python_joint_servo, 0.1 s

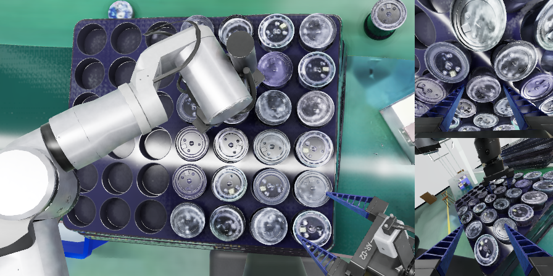R joints 35 -27 -5 -142 -90 60 -135, 208 -85 212, 46 83 -32, 73 -56 -39, 96. L joints -90 39 -84 -77 92 73 -11, 417 70 132, 3 0 -100, 66 -75 1, 92. Camera 299 -1 901, 7 16 -98, 0 -99 -16
right.servo_j([0.611, -0.474, -0.088, -2.487, -1.567, 1.048, -2.359])
right.gripper.move(0.096)
left.servo_j([-1.565, 0.687, -1.467, -1.350, 1.599, 1.275, -0.194])
left.gripper.move(0.092)

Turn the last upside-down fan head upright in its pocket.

left.servo_j([-1.581, 0.699, -1.460, -1.364, 1.609, 1.291, -0.201])
left.gripper.move(0.093)
